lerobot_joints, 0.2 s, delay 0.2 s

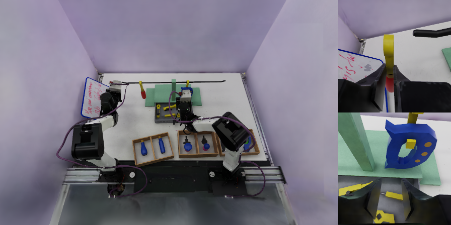R joints 40 106 50 39 38 9, 427 -74 110, 97 2 -22, 2 -100 2, 34. L joints 3 91 42 45 3 15, 470 333 181, 100 0 -8, -2 -96 -27, 12. Camera -165 7 950, 52 1 -86, 0 -100 -1
{"right_j1.pos": 40.0, "right_j2.pos": 106.3, "right_j3.pos": 50.4, "right_j4.pos": 39.5, "right_j5.pos": 38.3, "right_j6.pos": 8.6, "right_grip.pos": 39, "left_j1.pos": 3.5, "left_j2.pos": 91.5, "left_j3.pos": 41.5, "left_j4.pos": 45.2, "left_j5.pos": 3.4, "left_j6.pos": 15.3, "left_grip.pos": 13}

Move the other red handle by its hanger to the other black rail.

{"right_j1.pos": 39.8, "right_j2.pos": 106.3, "right_j3.pos": 50.6, "right_j4.pos": 40.4, "right_j5.pos": 39.0, "right_j6.pos": 9.0, "right_grip.pos": 39, "left_j1.pos": 0.3, "left_j2.pos": 92.7, "left_j3.pos": 41.8, "left_j4.pos": 50.4, "left_j5.pos": 0.1, "left_j6.pos": 15.8, "left_grip.pos": 0}
